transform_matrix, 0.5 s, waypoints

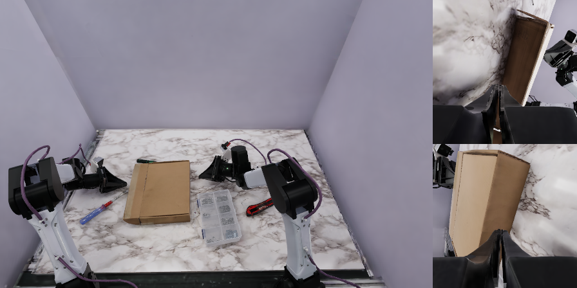R 425 -15 65, 41 83 -37, 30 -50 -81, 0. L 411 329 31, 45 -79 -42, 24 -35 91, 0. Camera -126 -44 816, 70 -3 -71, -2 -100 2
right matrix: 0.861 0.297 0.413 0.425 -0.226 -0.504 0.834 -0.015 0.456 -0.811 -0.366 0.065; gripper: 0.000
left matrix: 0.859 0.239 0.453 0.411 0.511 -0.348 -0.786 0.329 -0.030 0.906 -0.421 0.031; gripper: 0.000

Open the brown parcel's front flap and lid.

right matrix: 0.863 0.278 0.422 0.432 -0.246 -0.498 0.832 -0.003 0.441 -0.821 -0.361 0.046
left matrix: 0.872 0.205 0.444 0.408 0.488 -0.320 -0.812 0.322 -0.024 0.925 -0.379 0.041
